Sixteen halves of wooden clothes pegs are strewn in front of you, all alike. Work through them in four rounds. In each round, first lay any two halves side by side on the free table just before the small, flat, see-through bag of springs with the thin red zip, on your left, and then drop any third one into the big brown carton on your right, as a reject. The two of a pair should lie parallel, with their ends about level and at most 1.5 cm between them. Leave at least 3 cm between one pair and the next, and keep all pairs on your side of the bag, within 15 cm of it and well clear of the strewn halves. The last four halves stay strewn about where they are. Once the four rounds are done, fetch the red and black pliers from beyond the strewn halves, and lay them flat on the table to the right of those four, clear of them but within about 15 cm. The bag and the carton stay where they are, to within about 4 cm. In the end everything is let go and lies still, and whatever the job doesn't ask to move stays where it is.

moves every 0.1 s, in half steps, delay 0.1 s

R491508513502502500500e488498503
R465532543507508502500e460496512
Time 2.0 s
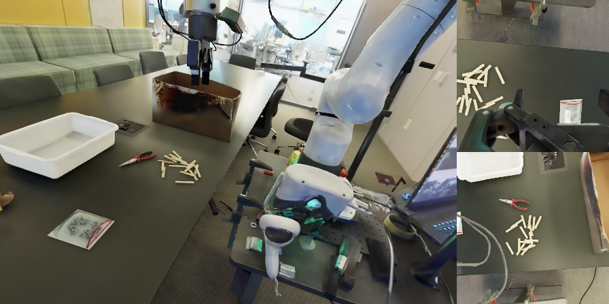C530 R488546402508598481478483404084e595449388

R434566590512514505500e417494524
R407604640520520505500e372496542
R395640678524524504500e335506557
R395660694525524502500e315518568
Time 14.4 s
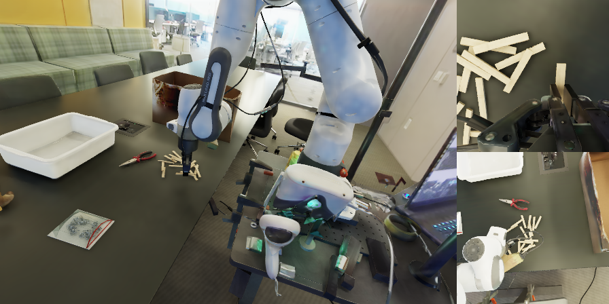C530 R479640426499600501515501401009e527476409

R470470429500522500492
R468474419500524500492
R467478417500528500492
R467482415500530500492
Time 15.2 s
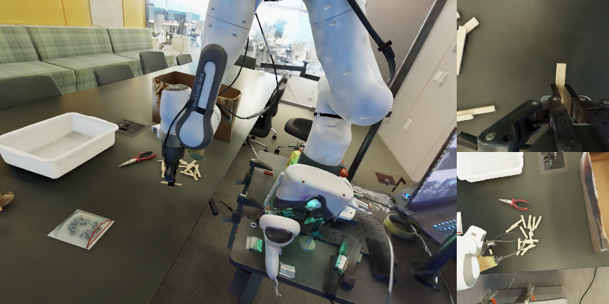C530 R470637404499600501497501400009e525475394

R474492436500528500492
R473498431500526500492
R471504431500528498492
R465510424500532498492
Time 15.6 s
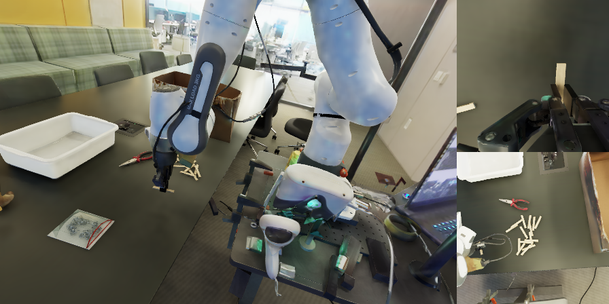C530 R465635393499600501485501401009e525475386

R471510441500526498492
R470518437500526500492
R470526435500526500492
R467530432500528500492
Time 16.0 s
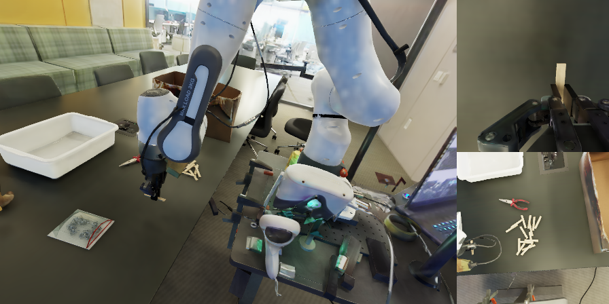C530 R461636383499600502475501403009e524477380

R467540434500526498492
R472544445500524498492
R478544460500520498492
R485546479500516500492
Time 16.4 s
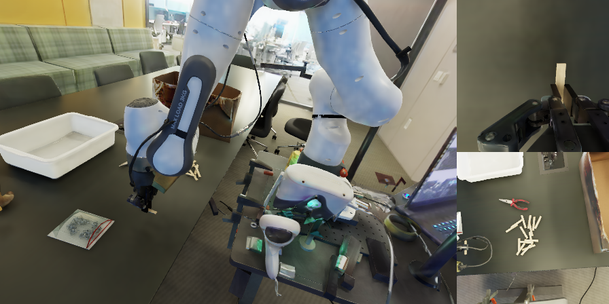C530 R457640373499600502466501406009e522481374

R489544490500512500492
R493538496498510500492
R493534498498508500492
R493530496499508502492
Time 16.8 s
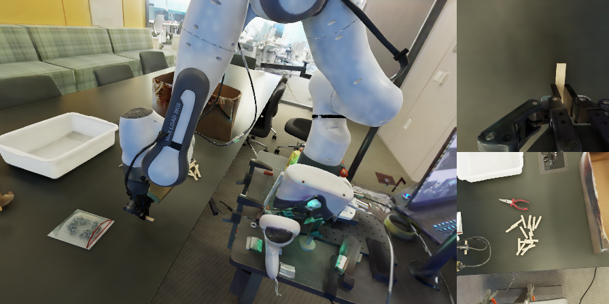C530 R456645371501600502463502407009e519486371

R493526496499508502492
R493524496497508503492
R495522495497508503492
R495520495497506503492
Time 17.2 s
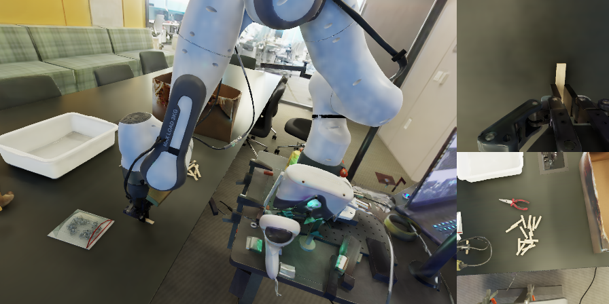C530 R456648372501600503463503407009e518488371

R495518495497506503492
R494514493497506505492
R494512493497506505492
R494510493497506505492
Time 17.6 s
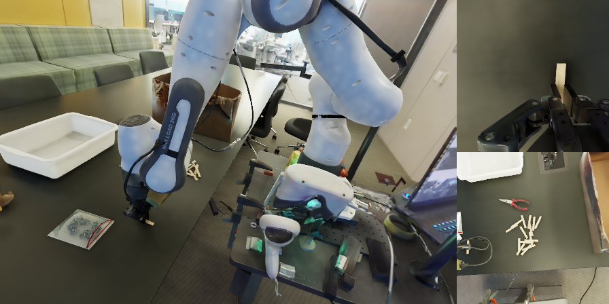C530 R456650372502600503463503407009e517490371

R494508493497506505492
R494506493497506505492
R496506493497506505492
R499506494497506503492
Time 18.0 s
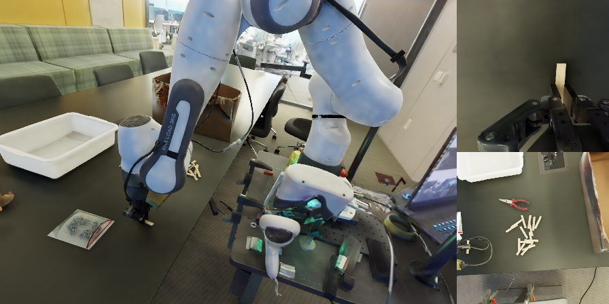C530 R455650371501600503463503407009e517490371

R500506498496506501492
hold
hold
hold
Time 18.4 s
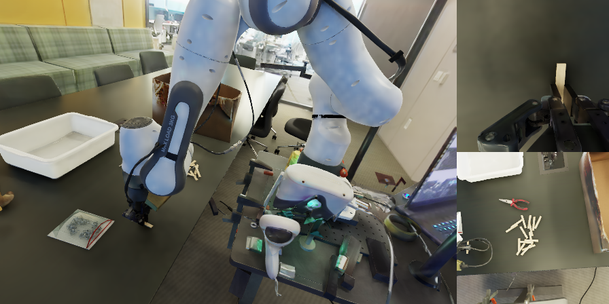C530 R455651371500600501460501408009e516491371

hold
R499498496
R501498496
hold
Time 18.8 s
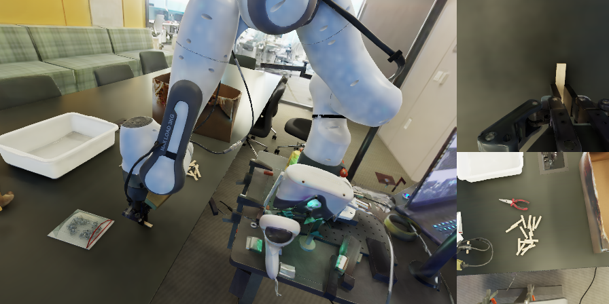C530 R455651371500600501460501408009e516491372

hold
hold
hold
R502498501502498500514
R502498501502498500512
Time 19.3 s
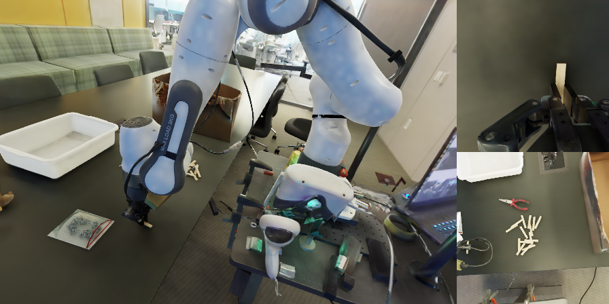C530 R455651371500600501460501408009e516491372

R502482501502498500512
R502466501
R505436519
R510412539502496500500
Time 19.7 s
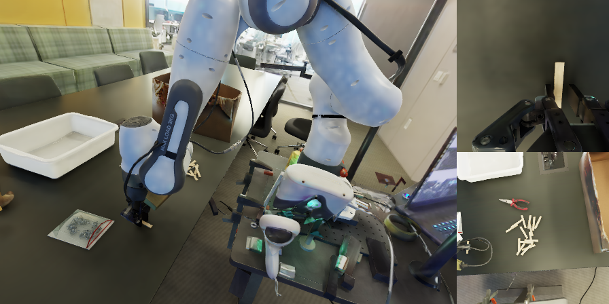C530 R454650371499600501460500408021e517490372

R522414567501492498500
R531424585501490496500
R538438598501488494500
R538458579501488494500
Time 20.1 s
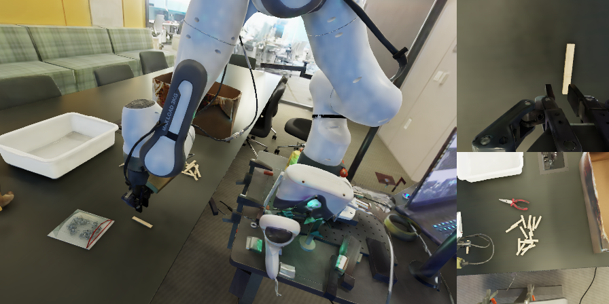C530 R453641378497600501461500408021e520483375

R536468580501486494500
R534474580501482496500
R534476588499480496500
R530478571499484496500
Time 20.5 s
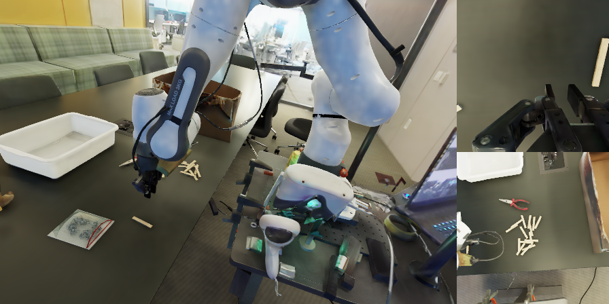C530 R456637391498600502466501406021e522479382

R528480573500482498500
R526482574500480498500
R526484582500478498500
R522486567498482499500
